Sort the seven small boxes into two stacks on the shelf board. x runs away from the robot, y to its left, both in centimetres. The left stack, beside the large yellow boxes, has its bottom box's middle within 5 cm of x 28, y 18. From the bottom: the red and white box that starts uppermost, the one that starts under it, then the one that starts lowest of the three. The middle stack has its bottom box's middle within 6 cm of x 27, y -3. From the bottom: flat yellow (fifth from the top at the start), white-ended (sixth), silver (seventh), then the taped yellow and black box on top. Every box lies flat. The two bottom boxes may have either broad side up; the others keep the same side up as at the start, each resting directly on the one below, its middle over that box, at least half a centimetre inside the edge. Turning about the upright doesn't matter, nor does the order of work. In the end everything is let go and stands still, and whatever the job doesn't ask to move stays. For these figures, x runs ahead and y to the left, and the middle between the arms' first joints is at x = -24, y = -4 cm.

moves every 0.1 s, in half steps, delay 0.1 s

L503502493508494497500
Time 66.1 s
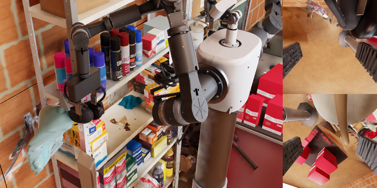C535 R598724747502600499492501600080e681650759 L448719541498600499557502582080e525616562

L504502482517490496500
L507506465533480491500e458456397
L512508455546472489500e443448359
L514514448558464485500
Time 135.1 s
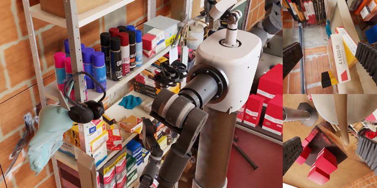C535 R598724747502600499492501600080e681650759 L509825652477522595504598479079e509796502

L578480592480500492500
L587474605480502490500
L586472603483506493500
L561476579487504495500
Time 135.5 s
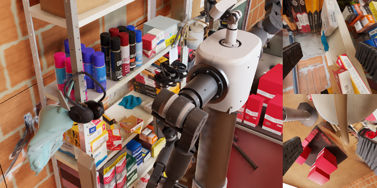C535 R598724747502600499492501600080e681650759 L523823670479539590509592462079e518798519

L543474560492504499500
L521486529
L504492509
hold
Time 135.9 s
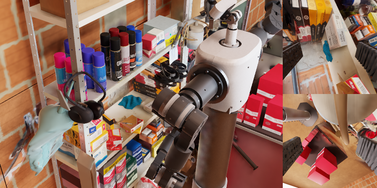C535 R598724747502600499492501600080e681650759 L528820678481543588509590458079e518797532

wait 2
L486498522499502498500
L474494546499506498500
L454488577498508501500
L442486598496510501500
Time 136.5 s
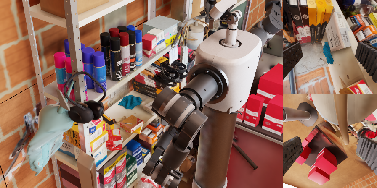C535 R598724747502600499492501600080e681650759 L523821686485545588508589456079e512793540

L435488608496512501500
L431486613497512502500
L433488609497510502500
L436486607498510504500
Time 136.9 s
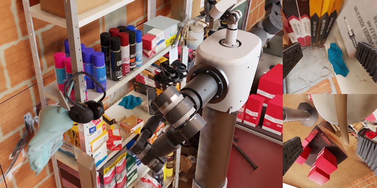C535 R598724747502600499492501600080e681650759 L510820709493548587506588452079e500781559

L453502575492508503500
L472516547487504502500
L485532523480502502500e478432562
L494542509476502500500e483432559
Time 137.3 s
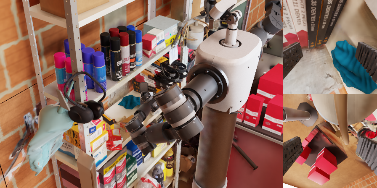C535 R598724747502600499492501600080e681650759 L505826720497557582505582443079e495769574

L497520492488502504500
L507498478
L511500467
L509504464
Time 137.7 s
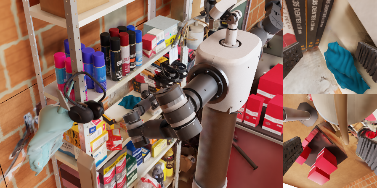C535 R598724747502600499492501600080e681650759 L506828716497561579502579439079e492764576

L507504468
L506504474e480504480
L502482486510500500500e487516472
L498458497521500502500
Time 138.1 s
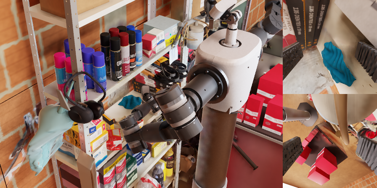C535 R598724747502600499492501600080e681650759 L507826712496559581501581441078e490769569

L508464484524496500500
L518474470524492500500
L539494440527486500496
L558510417530480501500
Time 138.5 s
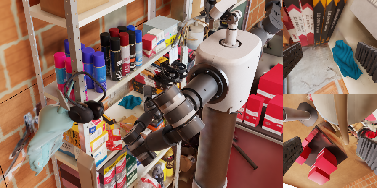C535 R598724747502600499492501600080e681650759 L509817706490540591501592460077e501782555

L568522402529476499493
L572526394527474500494e637560392
L565532409527480503490e566528423
L554540427525492507492
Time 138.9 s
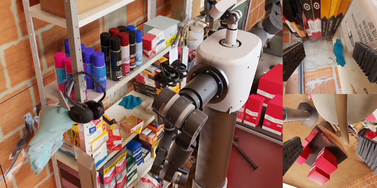C535 R598724747502600499492501600080e681650759 L524819687474517595506598484066e522796537

L530564456520506508487
L509580479517516507489
L499572488511516509490
L494556492509512509492
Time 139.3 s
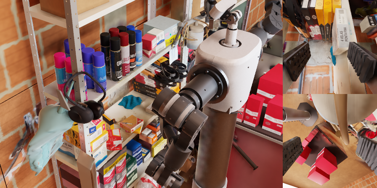C535 R598724747502600499492501600080e681650759 L527834680480503598502600497051e517796535

L499530498505506504500
L498508501
hold
hold
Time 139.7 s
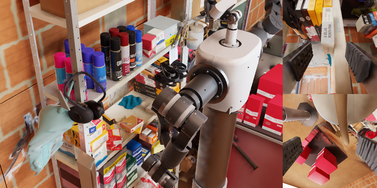C535 R598724747502600499492501600080e681650759 L526838679482501598500600499048e514795539

hold
L498498514
L495498528
L496496540500500500492
L495496545500500500492
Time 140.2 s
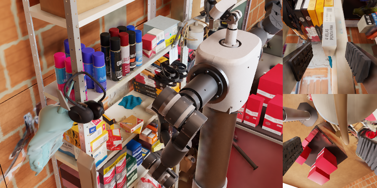C535 R598724747502600499492501600080e681650759 L526838684482501598500600499044e515793543

L496494540501502502495
L498494531
L500496517500500500468
L501496504500500500468
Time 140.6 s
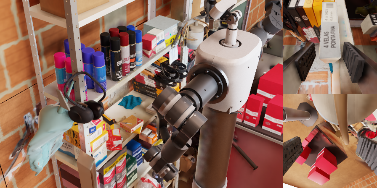C535 R598724747502600499492501600080e681650759 L525837690483501599500600499026e516791549

L500500500500500500483
L500500500500500500483
L500500500500500500483
hold
L496478488
L490458475500498500490
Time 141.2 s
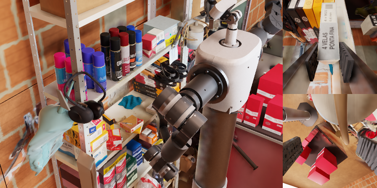C535 R598724747502600499492501600080e681650759 L526835690484501599499600499026e516792546

L459448446502484499490
L433444420502472499490
L428456399500464497490
L427472385499460496490
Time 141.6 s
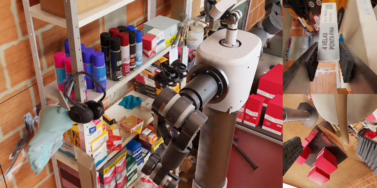C535 R598724747502600499492501600080e681650759 L514822676466499594498600500026e517797530

L438488382499460496490
L447500378498460497490
L465506407498472497490
L479508436500482497490
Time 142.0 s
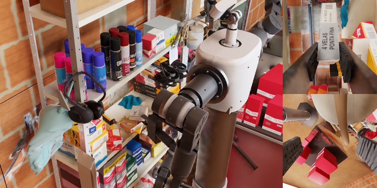C535 R598724747502600499492501600080e681650759 L502821652442501581500600499026e526800514

L490504468500490500490
L500504493
hold
hold
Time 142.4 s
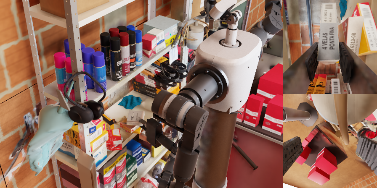C535 R598724747502600499492501600080e681650759 L500821648438501578500600499026e528800511

hold
L495514506
L488530514
L487526517
L489518515
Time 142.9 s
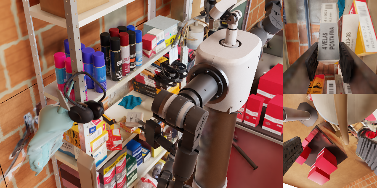C535 R598724747502600499492501600080e681650759 L498826650437501578500600499026e527800513

L494508509500500500519
L498502504500500500519
L500500500500500500510
hold
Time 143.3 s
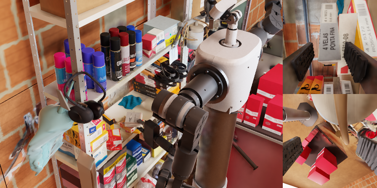C535 R598724747502600499492501600080e681650759 L497826651437500578500600500044e527800514

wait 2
L514502482
L529500465
L527494459501502492500
L516488461501502484500
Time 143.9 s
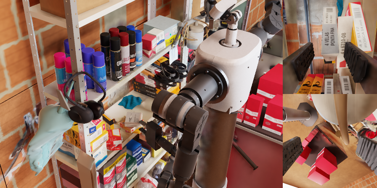C535 R598724747502600499492501600080e681650759 L502825646438501579502600500044e529800509

L492464469503502463500
L473446475505502445500
L459438480510496434507
L448442483510488431507
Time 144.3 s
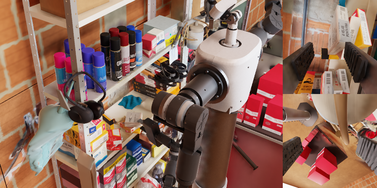C535 R598724747502600499492501600080e681650759 L497817641443522579538592502049e533799501

L444458494510482431500
L446470507513478429500
L438480517513472436500
L435492522512466437500
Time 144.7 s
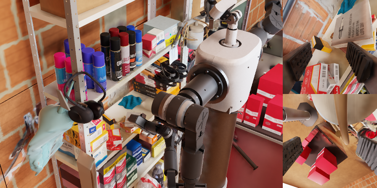C535 R598724747502600499492501600080e681650759 L485812641447545572577560519051e538800507

L433492526513462439500
L435496527513460442500
L435496527512458447500e467492598
L439498529510458449500e448488589
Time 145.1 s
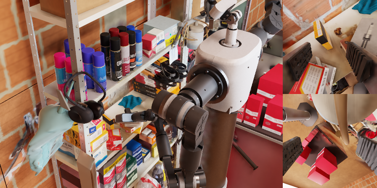C535 R598724747502600499492501600080e681650759 L472814645452563561585518549051e537800525

L451494525507470465500
L461490518505478477500
L484496509503488488500e467494516
L493496505e470500497
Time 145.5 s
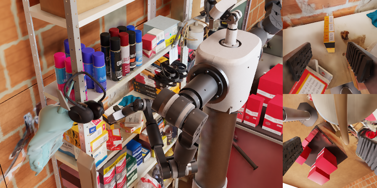C535 R598724747502600499492501600080e681650759 L464813648455571555577499564051e531798537

L496498498
hold
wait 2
L494512509
L487524519
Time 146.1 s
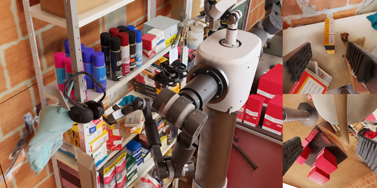C535 R598724747502600499492501600080e681650759 L463814649455570555577500564051e526798537

L482534523499502498488e450496496
L479536525500502500488e438494495
L474530519498500504491
L483526514497500502494
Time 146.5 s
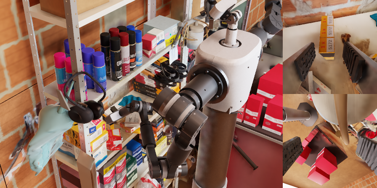C535 R598724747502600499492501600080e681650759 L459822653455571555577500563038e520797536

L493510510500500500470e470494499
L497502502500500500472e467496492
L496500498498500501486
L497498500500500500486
